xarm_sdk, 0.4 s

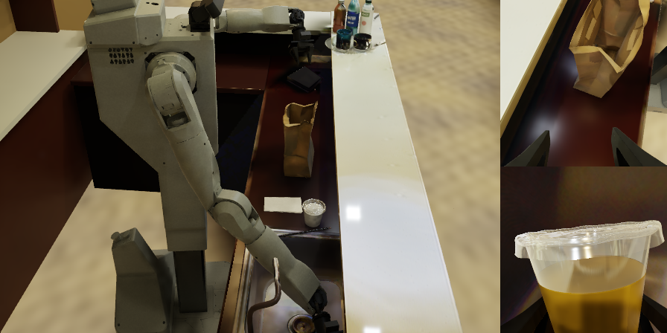R 479 -639 35, 14 -94 -31, -99 -14 -1, 63. L 524 522 547, 9 -70 -71, -99 -12 0, 50. Base. Head -6 57. Camera 151 -1655 1495, 5 82 -56, 100 -6 0
right.set_servo_cartesian([479.0, -638.7, 35.5, -178.2, -72.2, -83.5])
right.set_gripper_position(596)
left.set_servo_cartesian([523.6, 521.5, 547.2, -179.6, -44.8, -83.2])
left.set_gripper_position(477)
base.move(0.0, 0.0, 0.0)
head.move(-6.0, 57.5)

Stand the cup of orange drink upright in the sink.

right.set_servo_cartesian([480.6, -635.2, 36.9, -180.2, -71.6, -81.3])
right.set_gripper_position(587)
left.set_servo_cartesian([523.6, 521.5, 547.1, -179.6, -44.8, -83.2])
left.set_gripper_position(468)
